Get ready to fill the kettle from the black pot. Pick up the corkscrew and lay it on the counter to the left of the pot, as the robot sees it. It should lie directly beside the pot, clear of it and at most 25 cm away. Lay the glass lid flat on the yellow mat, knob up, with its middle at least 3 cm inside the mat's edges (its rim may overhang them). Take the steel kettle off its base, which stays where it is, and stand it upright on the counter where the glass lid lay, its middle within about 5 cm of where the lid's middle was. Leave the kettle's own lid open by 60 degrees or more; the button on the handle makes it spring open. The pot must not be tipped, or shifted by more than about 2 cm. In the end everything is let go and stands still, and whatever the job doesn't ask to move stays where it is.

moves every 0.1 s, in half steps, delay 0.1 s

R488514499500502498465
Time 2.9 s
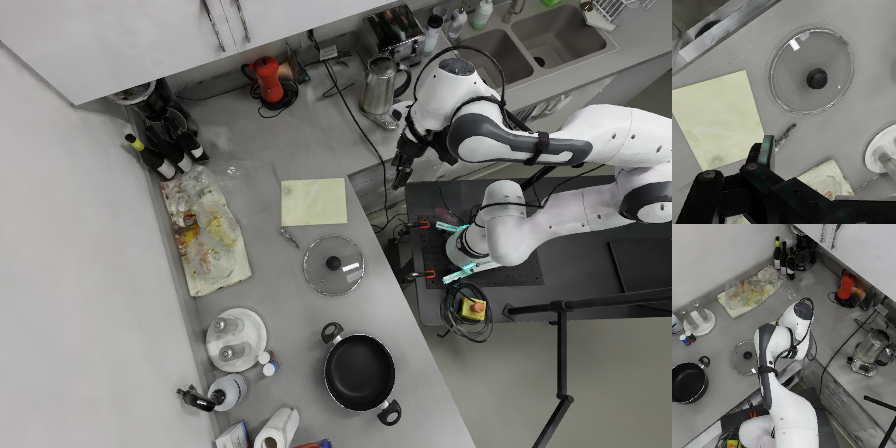C572 R540713350478594475487472405088e668660327

R476528497500506498465
R456550494503510497466
R438564492503514495477
R431568489504514493487
R427572488504514493500
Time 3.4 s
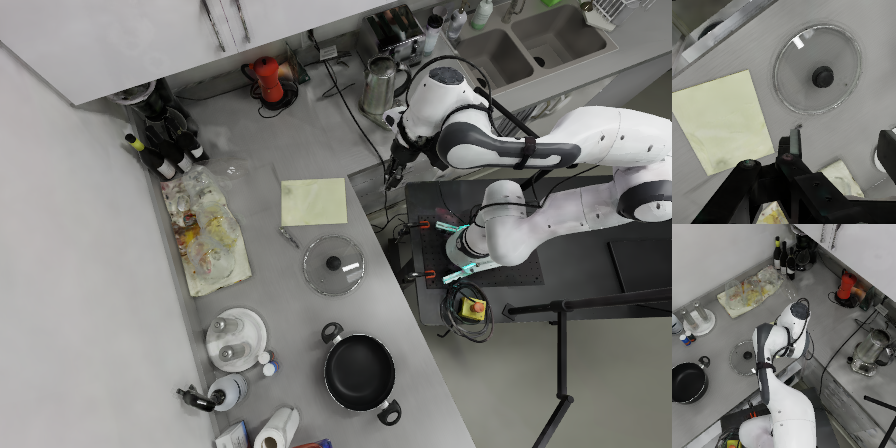C572 R535719349478595477483473405054e664658327

R423572489504516493500
R421572488504516493500
R439552490503514497500
R439552488501514496500
R435554488501514496500
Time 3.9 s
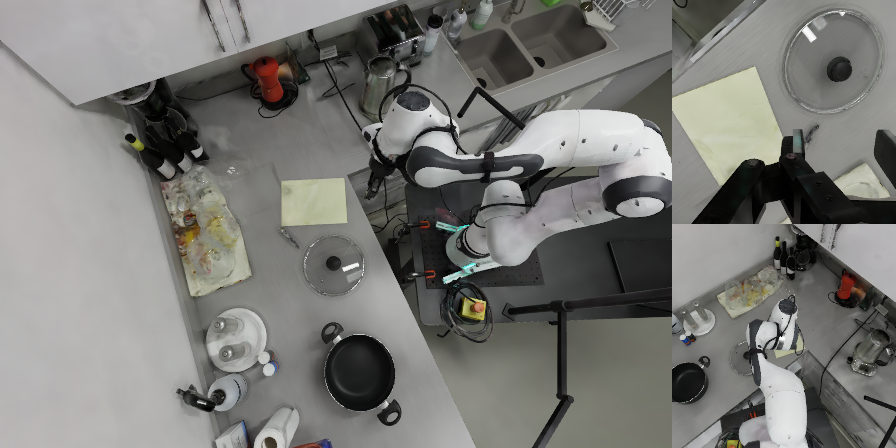C572 R524732348482597482475477406052e651652328

R429562488501516496500
R441548489501512496500
R437552490501514494500
R430554491503514495500
R421558488503516495500
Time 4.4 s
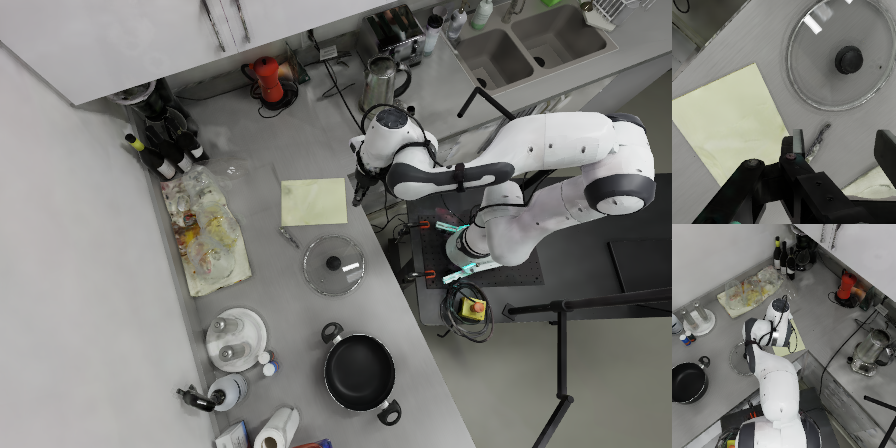C572 R516743347484597485467480408052e639649329

R435546490501512496500
R430550491501514496500
R426554492501514496500
R418560490503516495500
R432548491501514496500
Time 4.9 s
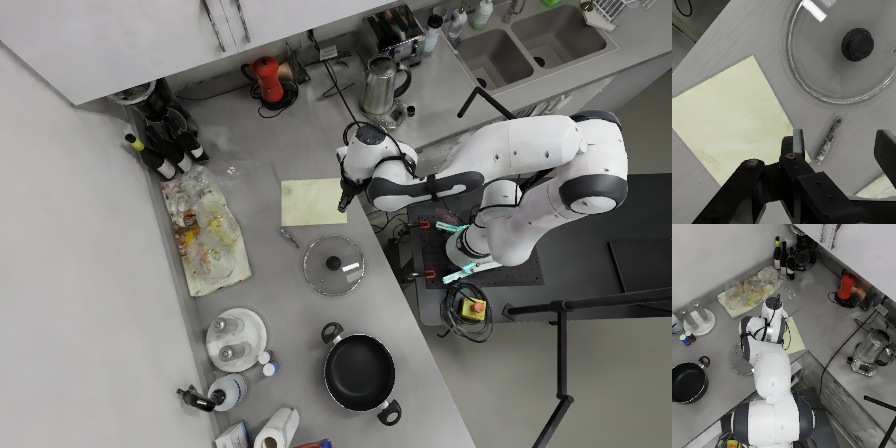C572 R506753346486598488460483410052e625648329

R428552490501514494500
R426556492501514496500
R418562490503516495500
R430550491503514497500
R428554490503514497500
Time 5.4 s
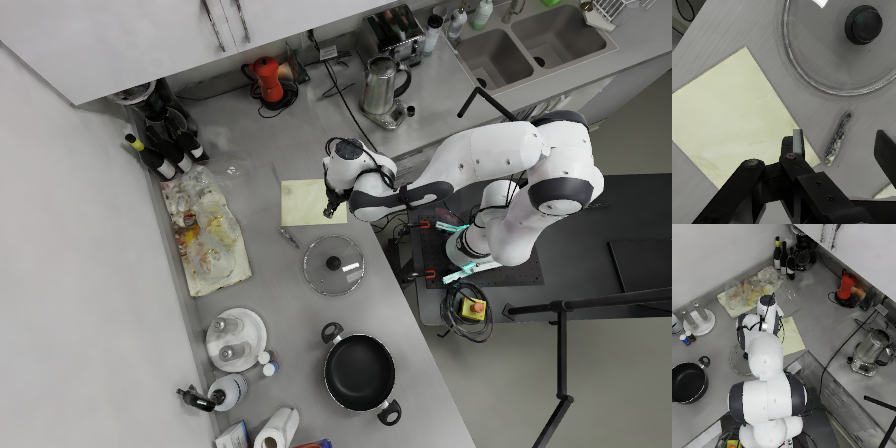C572 R497763344489599491453487413052e610649329

R424558491503514497500
R418564492503516495500
R432552493503512497500
R428556492503512497500
R426560492503514497500
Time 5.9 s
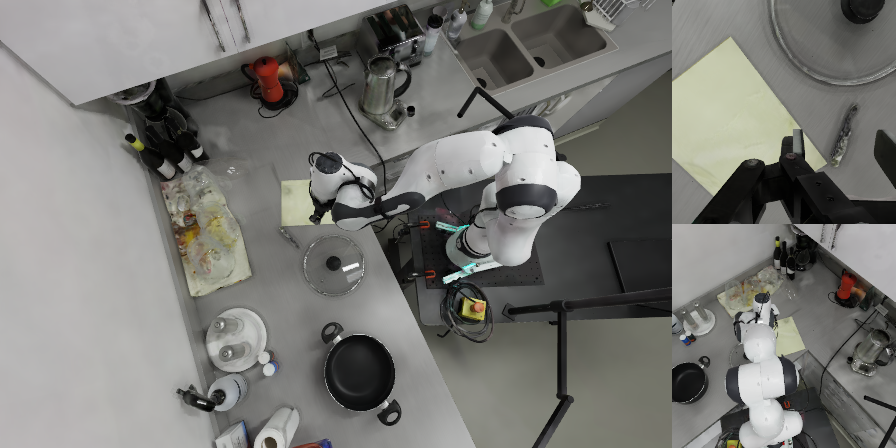C572 R487774343492599494446490416052e595653328

R418566492503516495500
R432552493503512497500
R428558492503512497500
R426562492503514497500
R420568492503516497500
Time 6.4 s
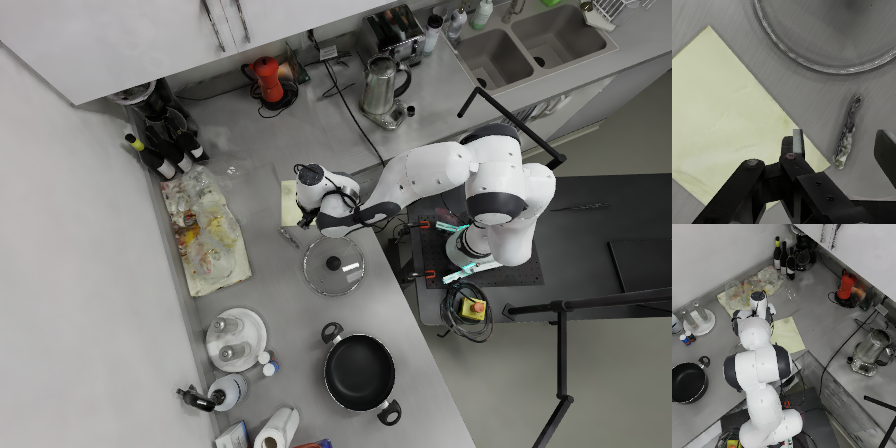C572 R478784342495600496441494420052e582659327

R432556493502512498500
R432562493503512497500
R432566493503514497500
R426574492505516497500
R440560493503512497500
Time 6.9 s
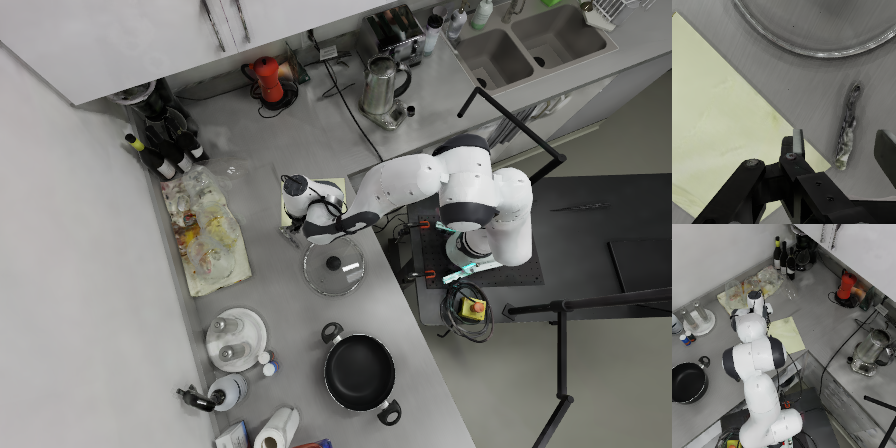C572 R469796341498600498435497424052e570668326

R440566493503510497500
R440570495503510497500
R436578494503512497500
R448562495503510497500
R450566495500506498500
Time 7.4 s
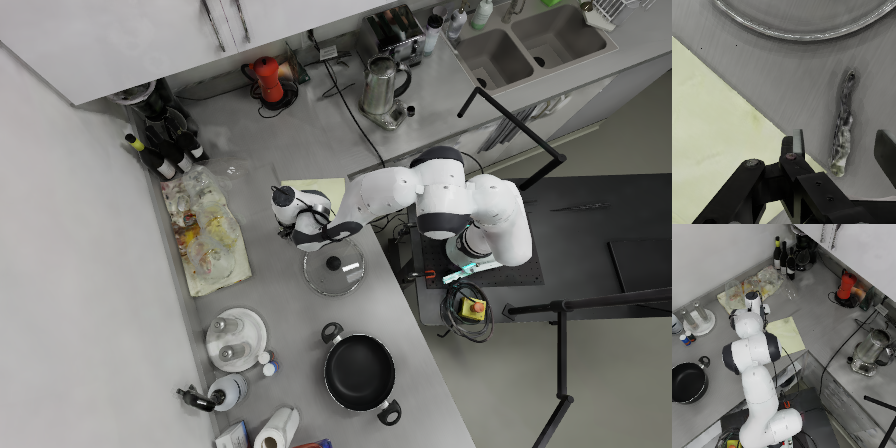C572 R461808340500600500431500428052e560678325

R456562494
R458558495
R460552495
R462546494
R466538495
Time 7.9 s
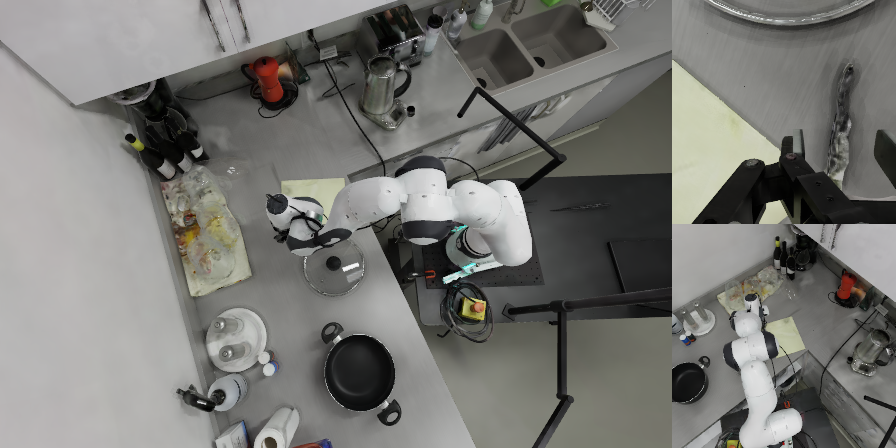C572 R456819339501600501431502428052e553688324

R471530493
R473526494
R475522494
R477520495
R477520495
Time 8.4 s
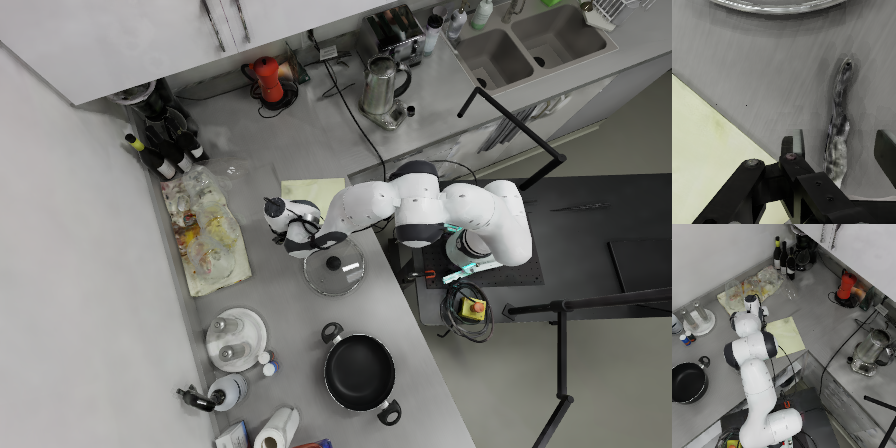C572 R454824339501600502431502428052e551693324

R479518495497504503500
R479514493497504503500
R481510494497504503500
R483506494497504503500
R483502494497504503500
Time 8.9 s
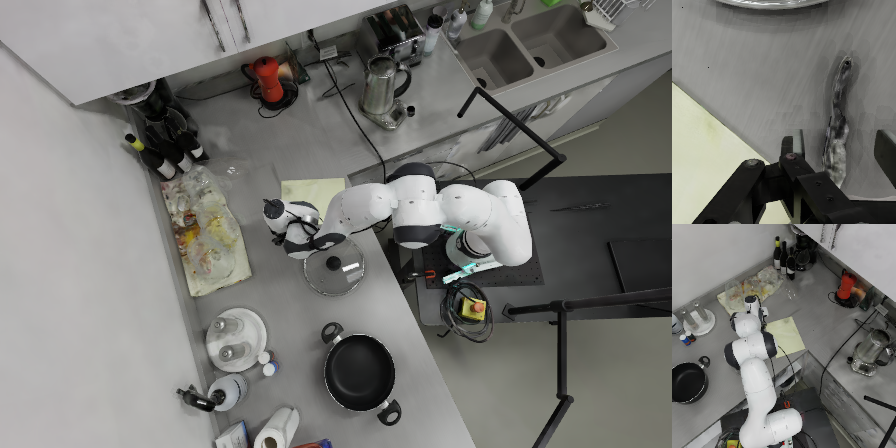C572 R453827339502600502431502428052e550695324

R485502495497504503500
R487502495
R492502498
R496502501
hold
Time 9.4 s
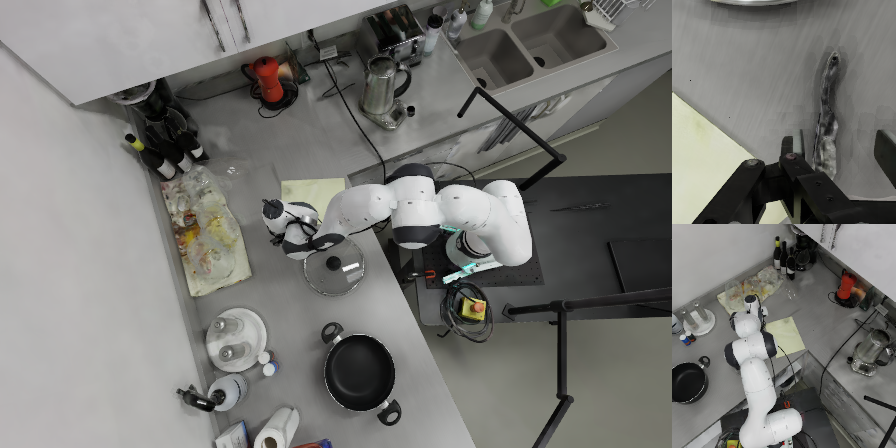C572 R451827338500600501430501429052e549696324

hold
hold
hold
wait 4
R496508509500508500500
R491516521500518500500
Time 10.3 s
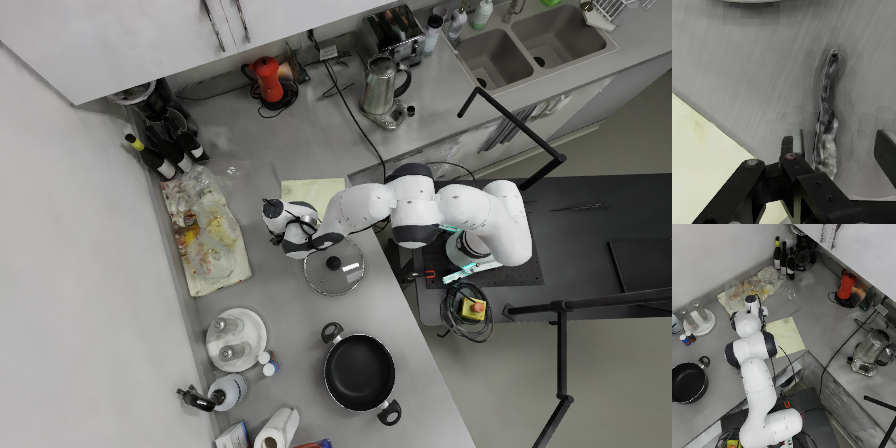C572 R451827339500600500429500430052e549697324

R491528521500516500500
R491538521500512498500
R493532513502506498500
R494522509
R493510505
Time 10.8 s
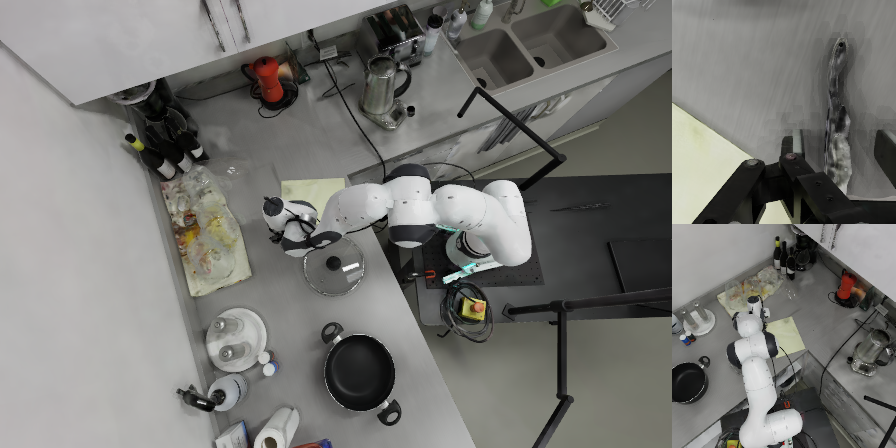C572 R450831341500600500424500435052e548700325

R493502503
R495500503502502500460
R497500503502502500460
R499502504502500500460
R501502504502500500460
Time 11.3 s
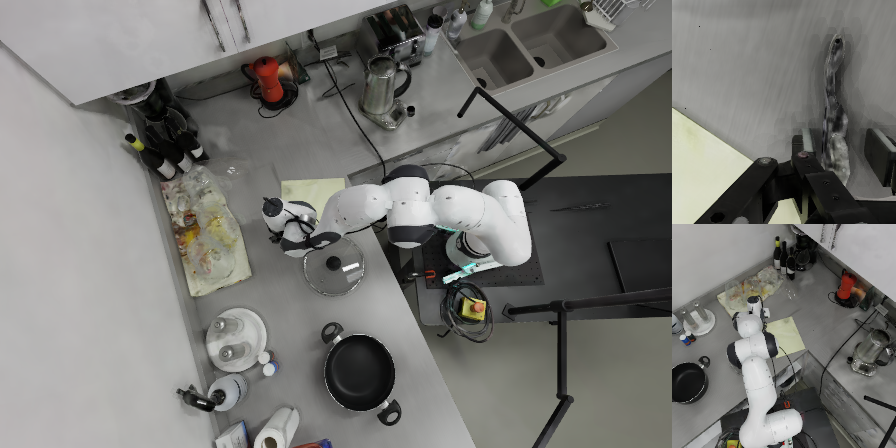C572 R449832341500600500424500435035e547701325

R502504502500500498471
R502504500500500498480
R502504498500500498484
R502504498500500498484
R502504498500500498484
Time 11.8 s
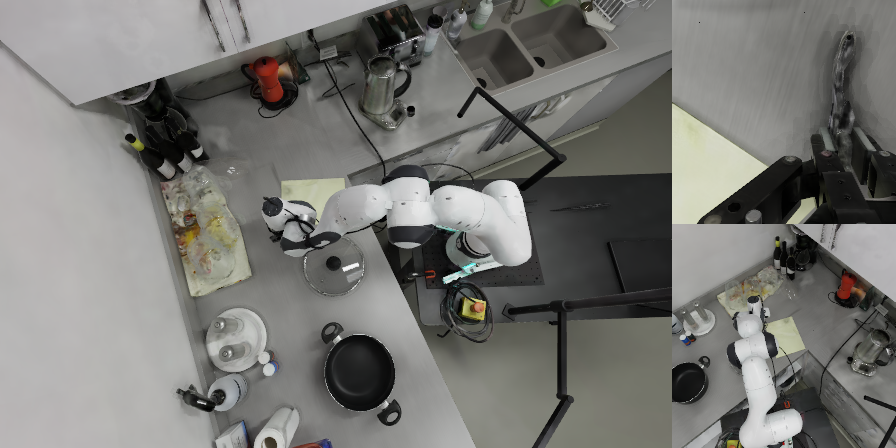C572 R449831342500600500424500435016e547701325

R502504498
R504504499
R504504499
R504504499
R504492499
R504480499
R504460499
R504440499
R502428498
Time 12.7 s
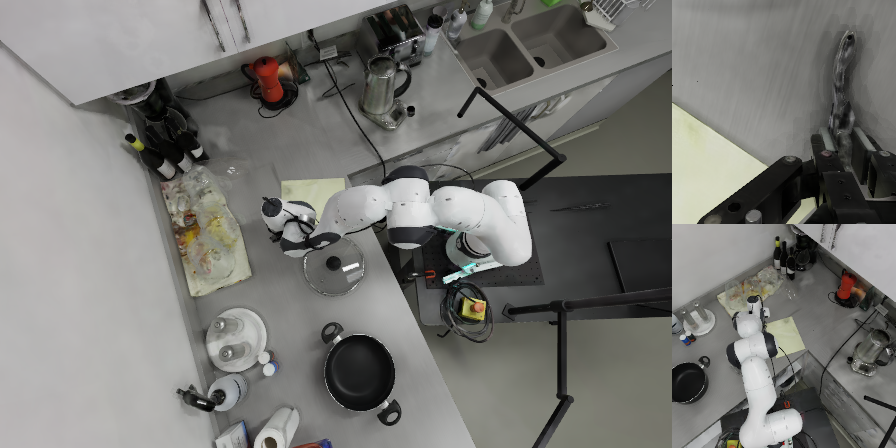C572 R449831341500600501424501435016e547701325

R504418501
R506428499
R508442500
R512456501
R514466501
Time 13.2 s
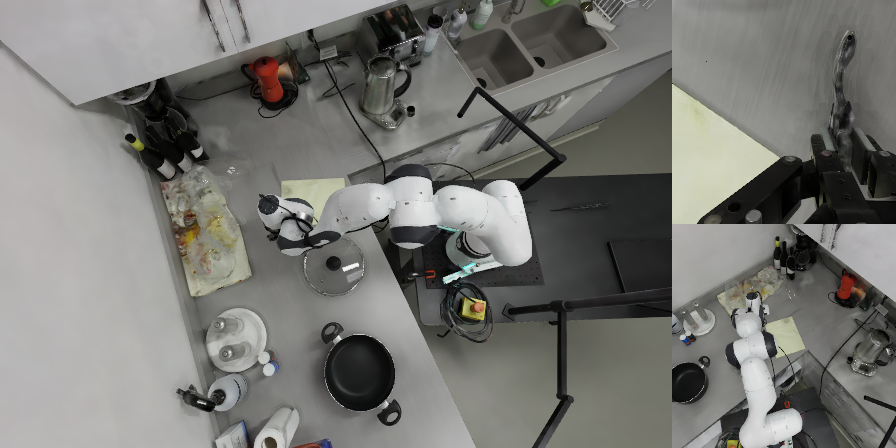C572 R448825341500600500424501435016e548698325

R514468501
R514468503
R514470501
R512474501
R510484500
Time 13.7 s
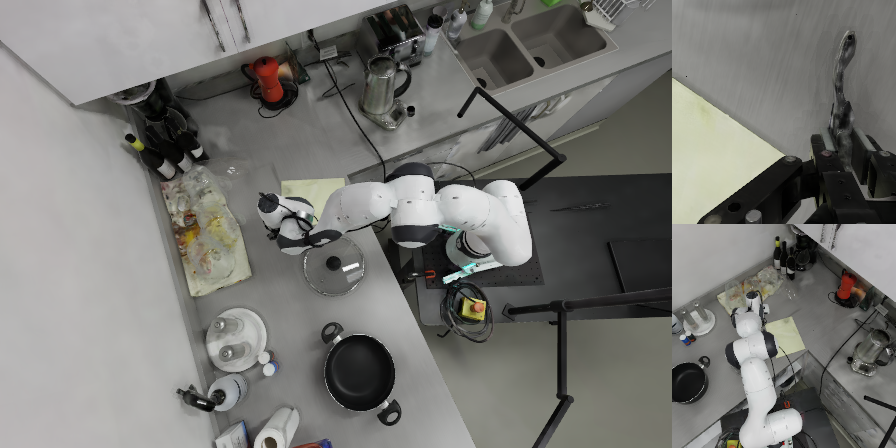C572 R449822341500600500423500436016e549696325

R506494499
hold
R500506502
R495506503
R493504503
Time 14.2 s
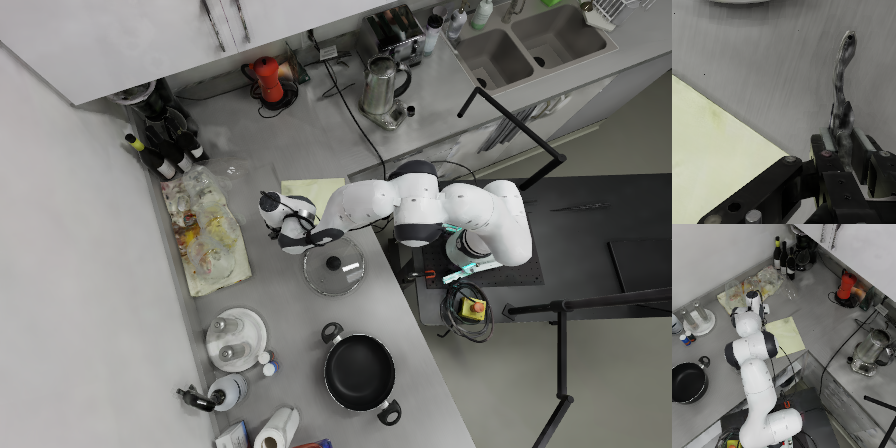C572 R450820341501600500423501436016e550694325

R493504503
R493504503
R493504503
R493504503
R493504503
R499494485502494502490
R507484469500492502490
R517470444500488502490
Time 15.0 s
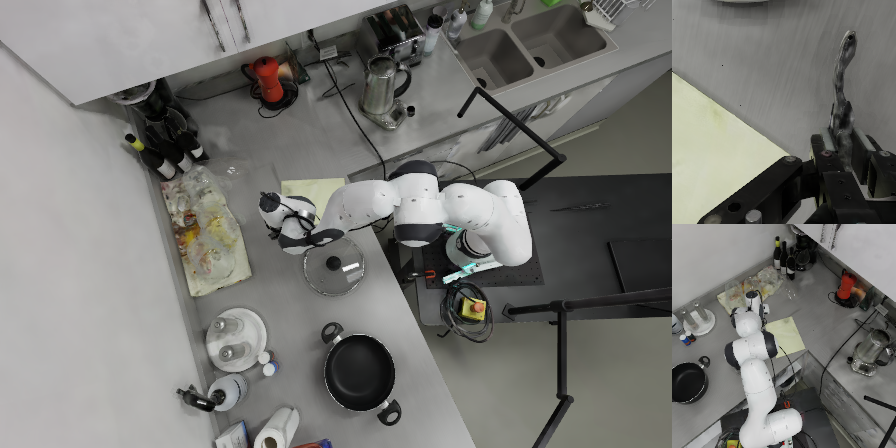C572 R451820341501600500424501435016e551693324

R529458426500484502490
R539446417500482502490
R548442412498480502490
R554440414498480502490
R556440416498480502490
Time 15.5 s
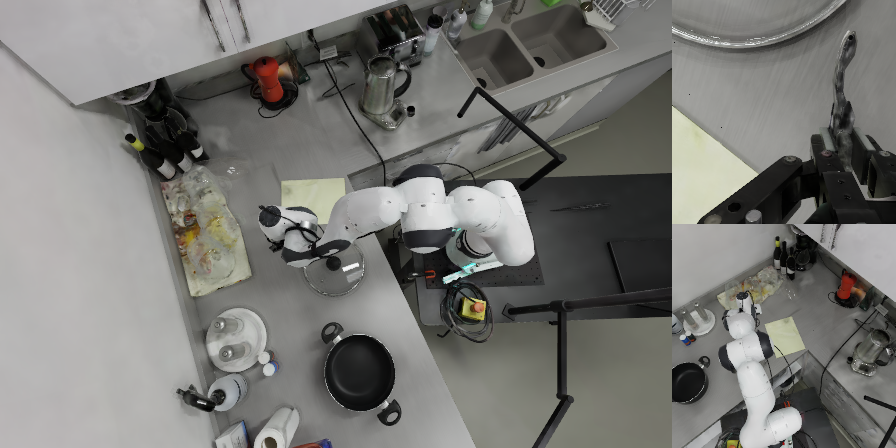C572 R454814326501600502431502427016e554687318

R549452437498484502490
R547454437498484502490
R547454435497484503490
R550452425497482503490
R545460438497484503490
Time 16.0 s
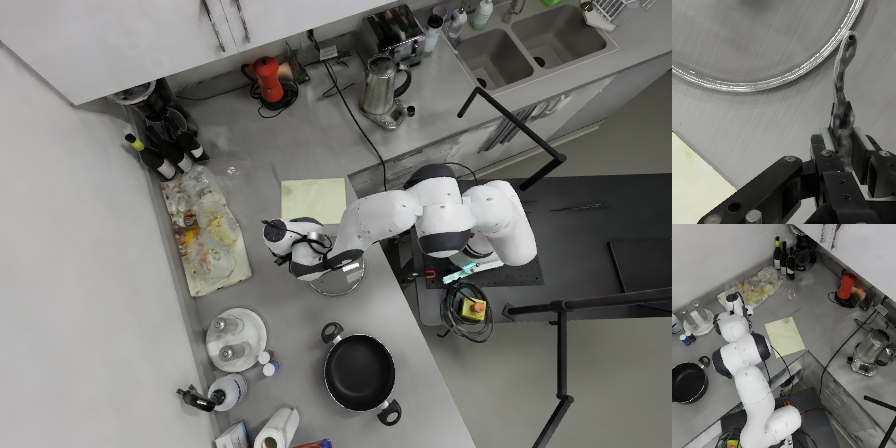C572 R459807315501600502438502422016e560680315

R546458432498484502490
R548460431498484502490
R550458423498482502490
R545464436498484502490
R546464432498484502490
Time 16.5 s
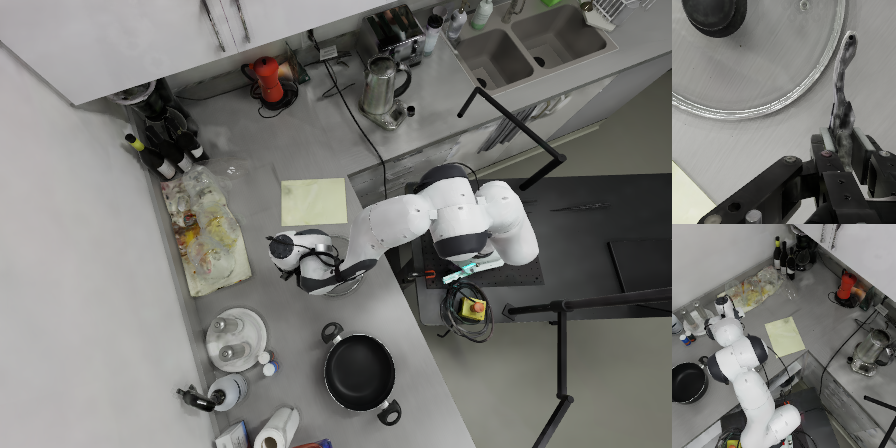C572 R465801301501600502446502416016e565674311

R548466431498484502490
R550464423498482502490
R545470434498486500490
R546470432498486500490
R549472429498486500490
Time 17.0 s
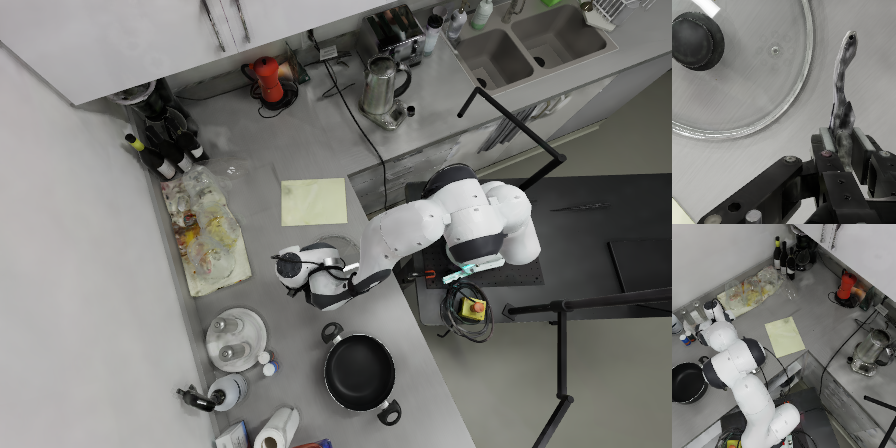C572 R470796288500600501455501411016e570670308

R552472422498484500490
R547474437498488500490
R550476433500488500490
R550476431500486500490
R554478422500486498490
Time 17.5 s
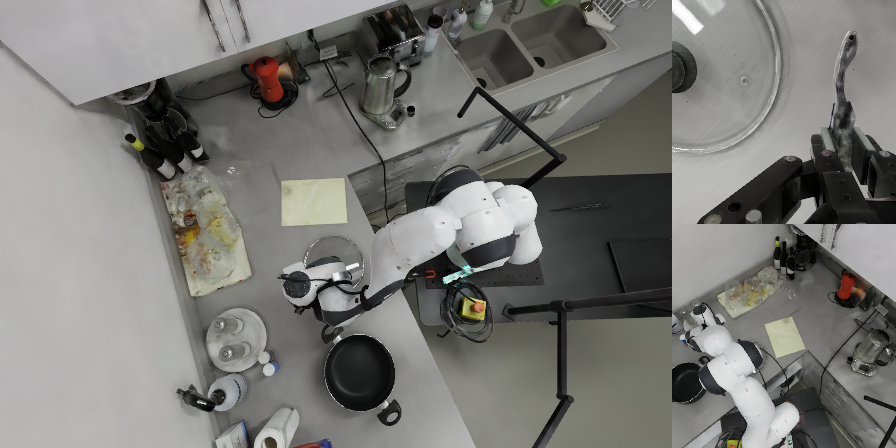C572 R476794274499600501464500407016e574668305

R547480437498488498490
R547482435500488498490
R550484433500488498490
R553484426500486498490
R549486437500488498490
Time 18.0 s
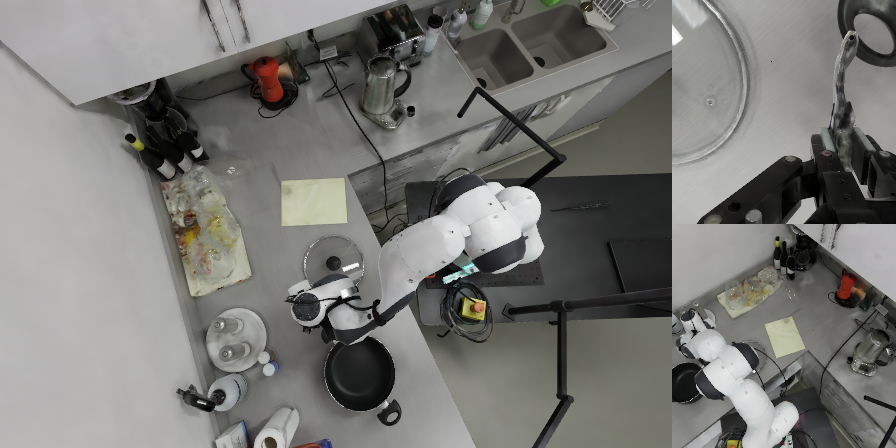C572 R482792260499600500473500404016e576667302

R549486435500488498490
R550488433501488496490
R551488425501486496490
R545488438501488496490
R541488435500488498490
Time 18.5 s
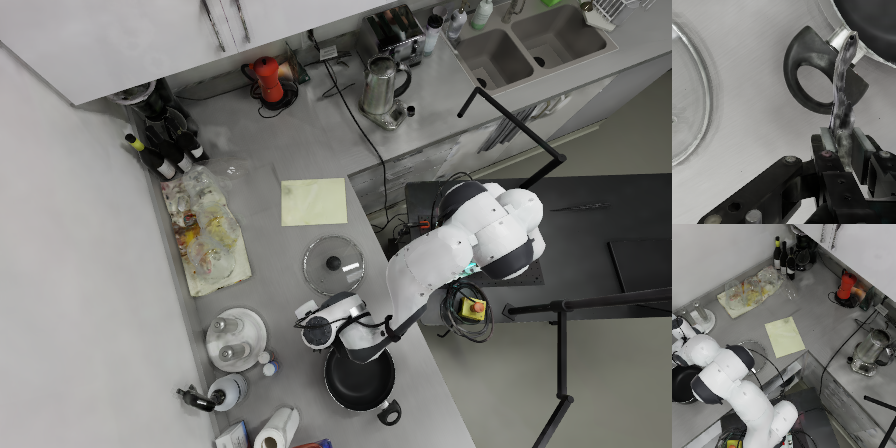C572 R489792246499600500483500402016e578666299

R540488431502488498490
R542490421502486498490
R535490434503490497490
R535494428501488496490
R531496425501488496490
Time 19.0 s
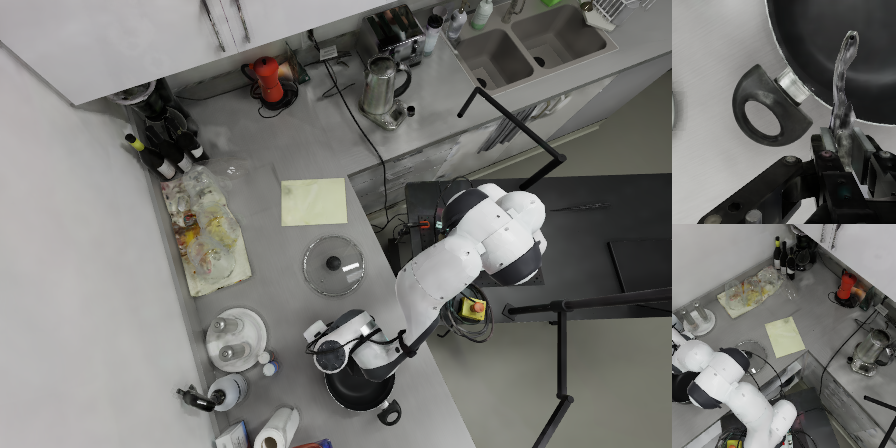C572 R496790233499600500492500400016e580667295

R533500417503486497490
R528502430503488497490
R529504425503488497490
R530504421502488498490
R532502413502486498490
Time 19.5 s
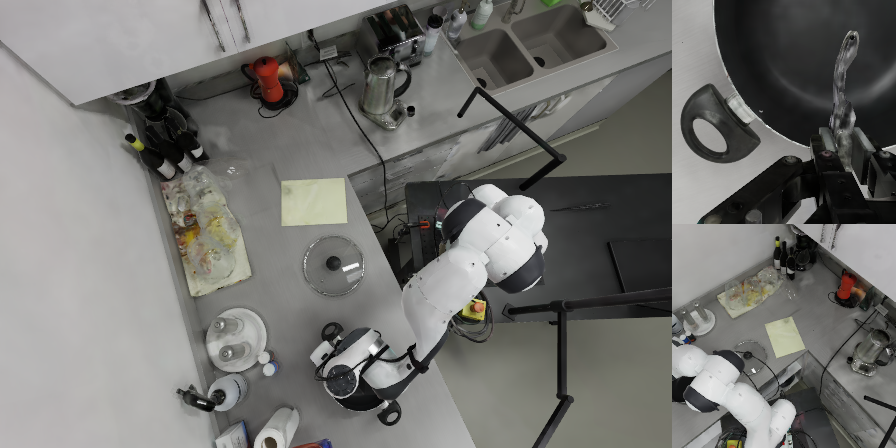C572 R502790220499600500501500400016e581668291

R526502428503488497490
R529502425501488496490
R528502422501488496490
R532502413503486497490
R527502426503488497490
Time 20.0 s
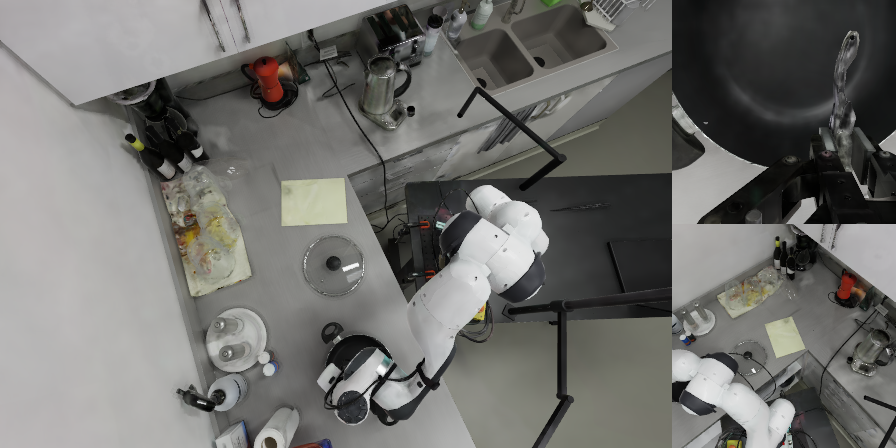C572 R508790206499600499510499400016e581671286

R530502423503488497490
R528502418502486498490
R532502411502486498490
R527502426503488497490
R528502422501488496490
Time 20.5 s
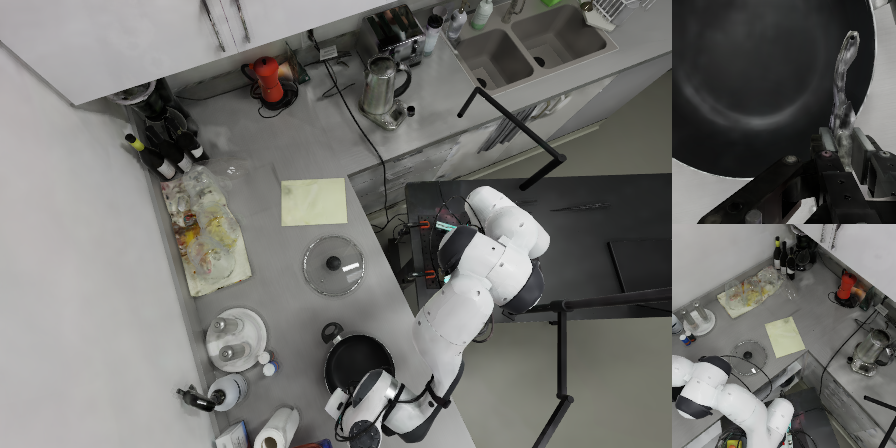C572 R514790192498600500520500402016e581675280

R528502418501488496490
R530502410501484496490
R527502424503486497490
R528510420503484497490
R528518418502482498490
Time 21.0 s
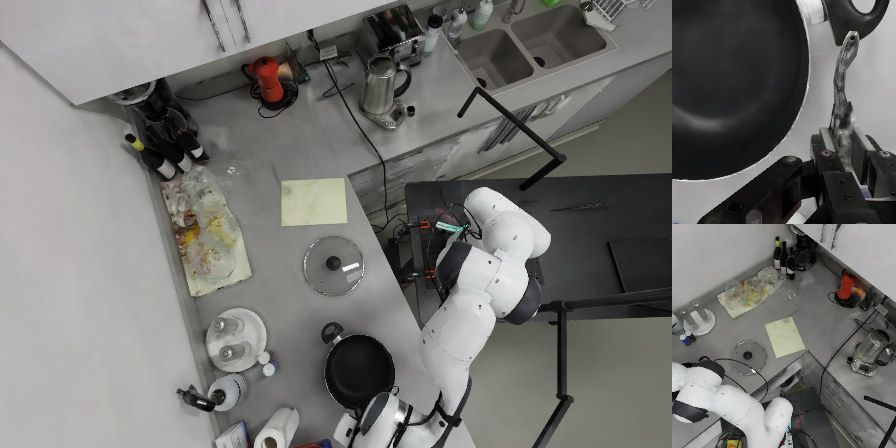C572 R520790179499600500527500404016e581681273

R531524408500478498490
R525522426501482496490
R518542436501486496490
R512562445501490496490
R512578447501490496490
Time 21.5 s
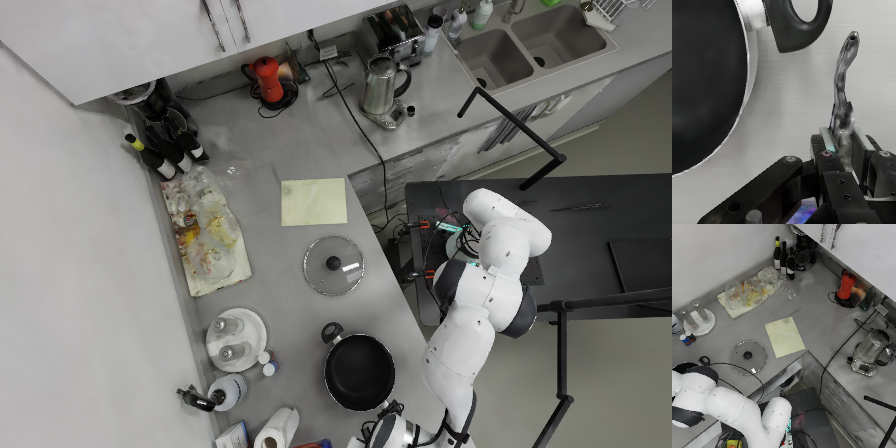C572 R526794166498600500535500406016e582690266

R510566457501492496490
R505572466500494498490
R499578475
R496588481
R494574482
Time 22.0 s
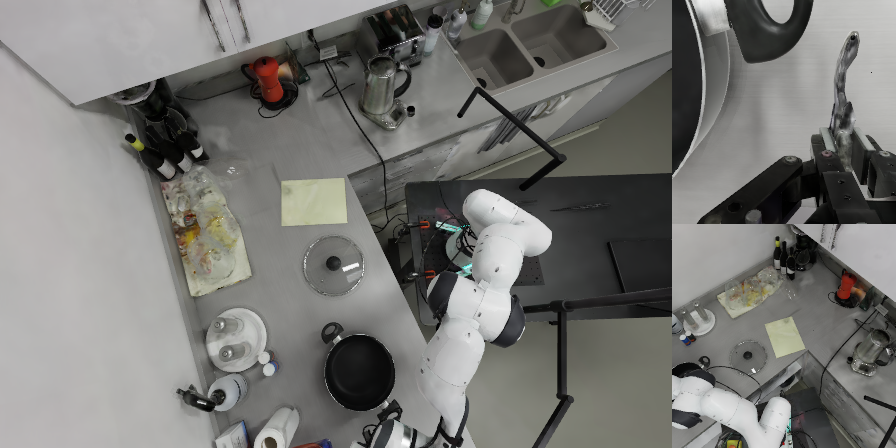C572 R528808162500600502538502407016e581700261

R492574482
R492568482
R492564482
R492558482
R492544482
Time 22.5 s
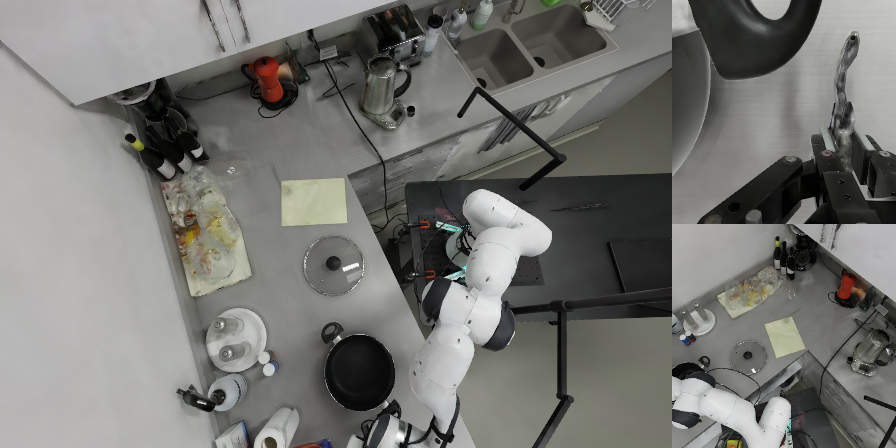C572 R528821162501600502538502407016e579708259

R492536482
R492530482
R494526482
R493524484
R493518484
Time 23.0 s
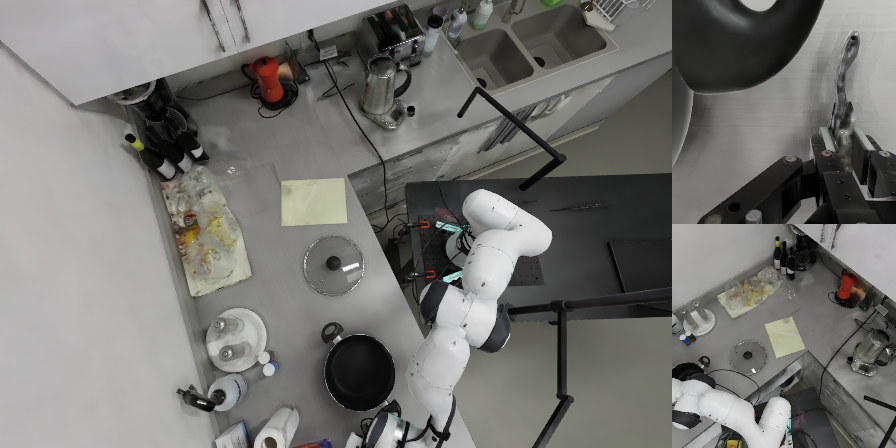C572 R528828162501600502538502407016e579713258

R493518486
R493520486
R493522486
R493518486
R493512486
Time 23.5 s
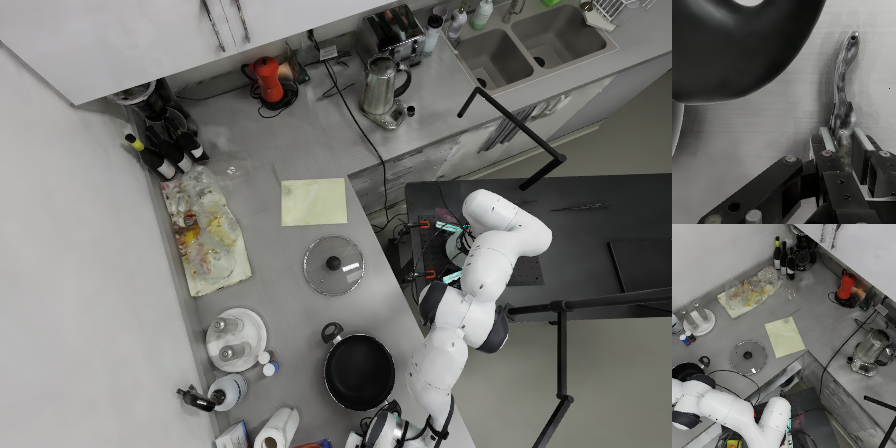C572 R528831162501600502538502407016e579715257

R493508486
R493504486
R493504486496496501537
R494504488496496501537
R496506489498498502537
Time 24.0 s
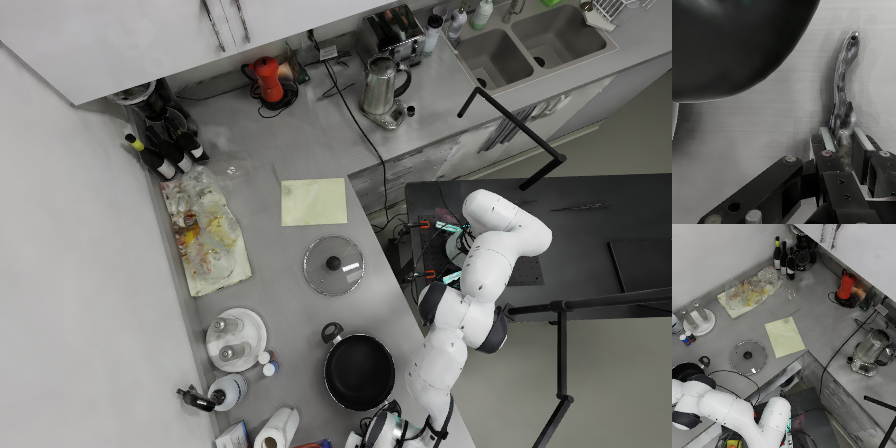C572 R528831161500600501538501408021e579716257

R497506493498498500527
R501504496498500500518
R500502498498500500508
hold
hold
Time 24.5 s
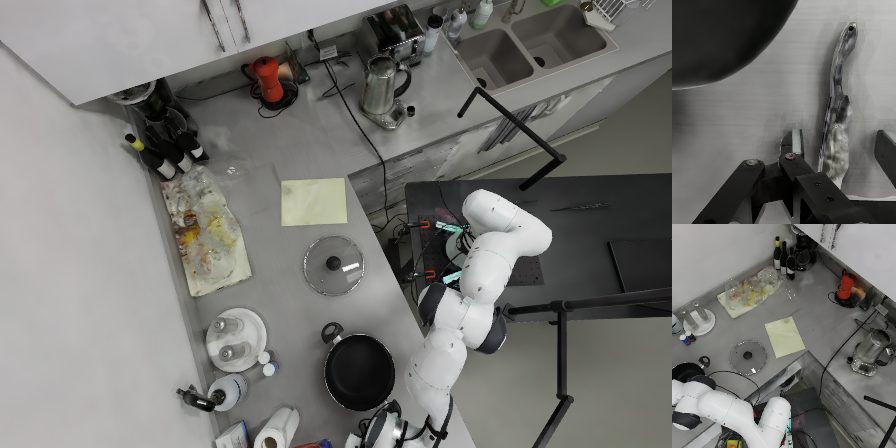C572 R527832160499600500539500408053e579718257

hold
R504498501
R504498501
R504498501
R504498501
R504498501
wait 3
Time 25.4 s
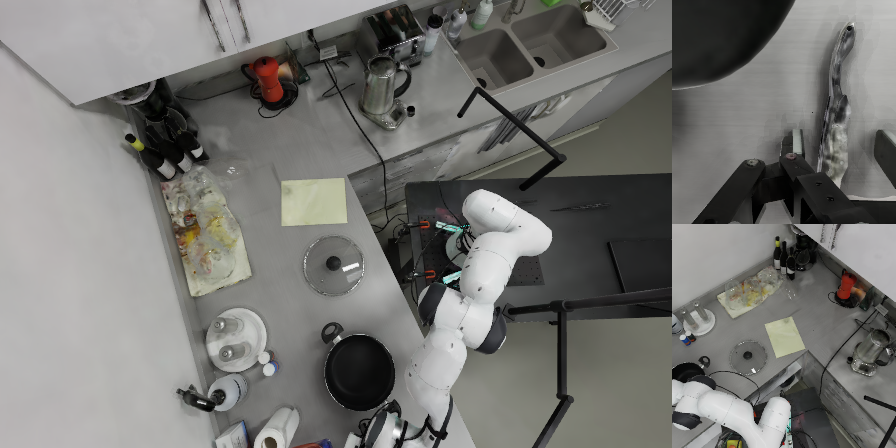C572 R527832160500600500539500408052e579717257

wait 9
R500478502
R500458502
R500416502502500498524
R501380504502500498524
R503354515505502497522
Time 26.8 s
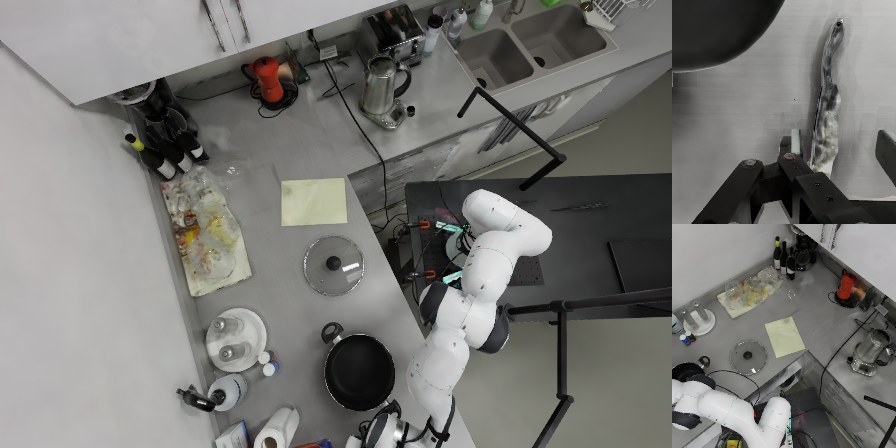C572 R527826159499600498539499408059e579713257

R505338526505502497513
R499356567507502497500
R493382607507502495500
R489430631507502495500
R489464639507502495500
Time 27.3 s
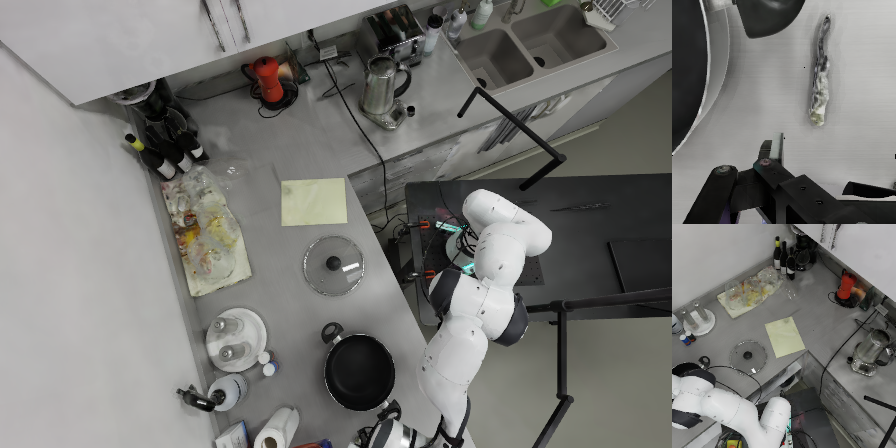C572 R524800163498600498538499407076e581695263

R494486630
R501498595
R503500587
R500498584
R494496591498500498500
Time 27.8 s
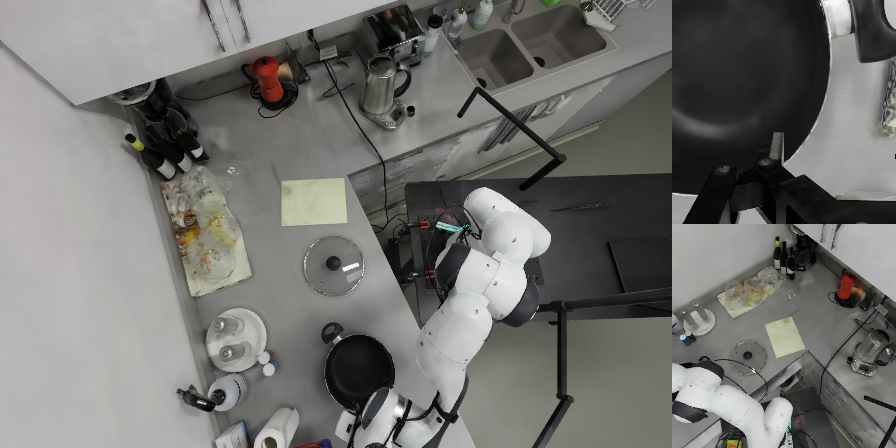C572 R521797184499600501536501407076e581681274

R494492574
R491490576
R491490576
R491492584
R493494568
